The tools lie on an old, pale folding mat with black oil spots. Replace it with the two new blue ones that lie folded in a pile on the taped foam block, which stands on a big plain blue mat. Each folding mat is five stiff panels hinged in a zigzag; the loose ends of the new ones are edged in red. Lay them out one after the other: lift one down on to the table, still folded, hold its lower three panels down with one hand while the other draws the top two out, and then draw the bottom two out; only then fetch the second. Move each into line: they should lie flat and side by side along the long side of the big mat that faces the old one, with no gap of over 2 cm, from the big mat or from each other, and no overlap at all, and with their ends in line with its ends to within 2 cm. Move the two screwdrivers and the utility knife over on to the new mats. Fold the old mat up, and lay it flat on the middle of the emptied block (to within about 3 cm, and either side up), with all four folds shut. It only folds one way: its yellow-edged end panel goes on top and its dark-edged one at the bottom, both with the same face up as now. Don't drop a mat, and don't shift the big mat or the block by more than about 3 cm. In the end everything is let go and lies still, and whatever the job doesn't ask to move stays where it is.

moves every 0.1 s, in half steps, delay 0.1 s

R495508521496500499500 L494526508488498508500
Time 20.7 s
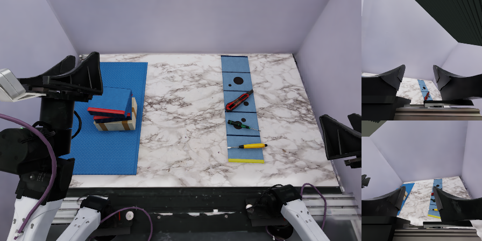C560 R579588305483478596592532524081 L448580338510451586581453464081

R489518540490500497500 L488550515474498518500
R483528566483500495500 L484566521466498523493
R479530584482500496500 L487570517464500525493
R479524579485500495500 L497554510470504523495
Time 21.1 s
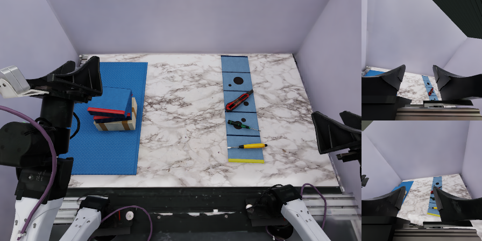C560 R578592310482485597592531521081 L445588341509462592585454473077

R479520579488500496500 L501542504474506522500
R480510575492500496500 L499536504476504523500
R481506577495500498500 L496536506476502523500
R484496557 L498520501485502518500
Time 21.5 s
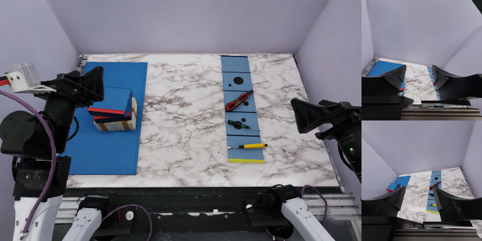C560 R574600325482501598594531517081 L443599344512481597589459481074

R483502559497500497500 L496522501483502519493
R488502562497504497500 L494522500483502519493
R488504568495504498500 L490522501482502521494
R478522569488502491500 L487534507477500525500
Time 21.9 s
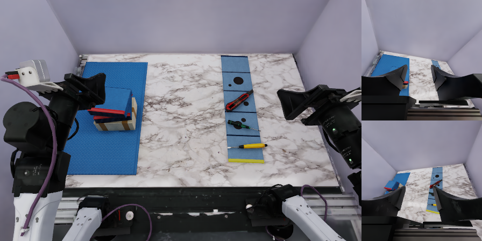C560 R570603333480508598594530517081 L442605345513492599591463485068

R469534562485498488500 L486546509472502529500
R475522538492498490500 L489532506479502524500
R473528514493496486500 L487534507477500525493
R473536495491496480500 L487534505477500525493
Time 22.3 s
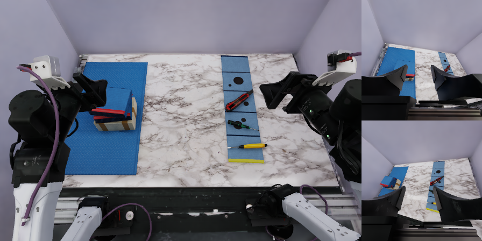C560 R564611342477521595595527517081 L440615348513510599595470491066

R476532487493496481500 L489522504482500521495
R476546481488496477494 L485524505481500524500
R483558476484498474494 L485526505481500524500
R483558476484498474495 L483520506483500523500
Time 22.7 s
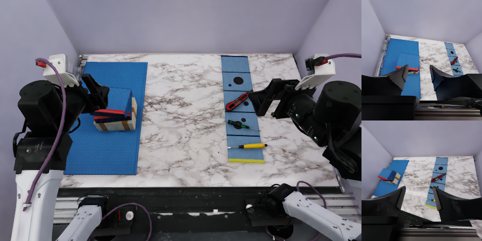C560 R557617340471528592595521523078 L439624350512527596597478494060

R475566471482496473500 L480526509481498524493
R482564473482498473500 L479526507481496524493
R485560476482500474500 L480522509483496523495
R497542484488504483500 L482506504492498518500
